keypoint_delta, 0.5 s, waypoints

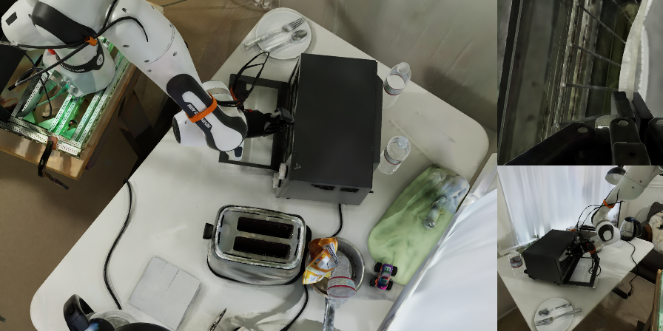R 124 1326 555, 89 39 24, 37 -92 10, 5. Camera 1449, 0 95 31, 100 0 0

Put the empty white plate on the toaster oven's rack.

R508512499500501497497510496
